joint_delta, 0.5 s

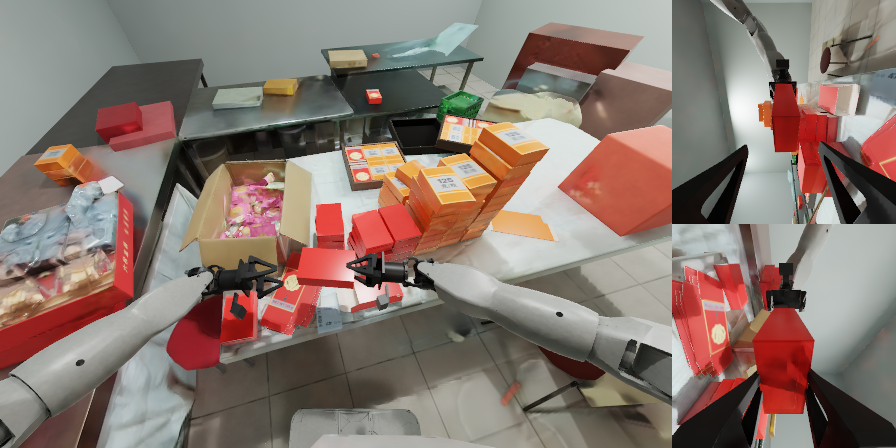R joints -39 -46 77 93 51 31 -24, 484 31 227, 9 100 -3, 1 2 100, 42. L joints 14 63 -47 -88 -74 -53 -51, 459 235 230, 8 -100 0, 0 0 -100, 84. Torso joints -331. Base. Camera 158 62 828, 63 1 -77, 1 -100 -1

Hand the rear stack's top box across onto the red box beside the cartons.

R457544544465516556481484 L541501445491528520517496 B500500500
